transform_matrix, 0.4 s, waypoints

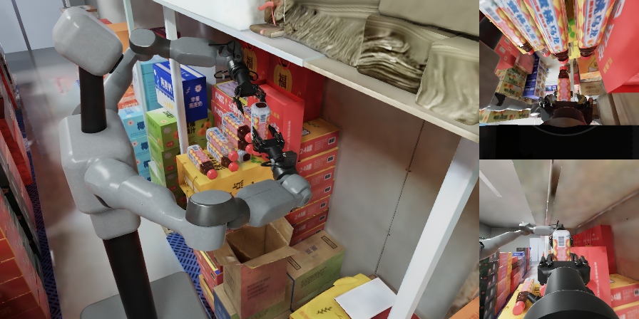R 531 -100 837, 14 97 20, 99 -14 -1, 56. L 544 -21 860, -12 -86 -50, 99 -14 0, 83. Camera -7 -1054 1428, 36 75 -55, 90 -43 0
right matrix: -0.020 0.991 0.136 0.531 -0.195 -0.137 0.971 -0.100 0.981 -0.007 0.195 0.837; gripper: 0.056
left matrix: 0.073 0.990 -0.119 0.544 0.494 -0.140 -0.858 -0.021 -0.866 0.004 -0.499 0.860; gripper: 0.083

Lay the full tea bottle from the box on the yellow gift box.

right matrix: -0.023 0.990 0.137 0.532 -0.202 -0.139 0.969 -0.100 0.979 -0.006 0.204 0.841; gripper: 0.036
left matrix: 0.073 0.990 -0.118 0.544 0.491 -0.139 -0.860 -0.021 -0.868 0.004 -0.497 0.862; gripper: 0.084
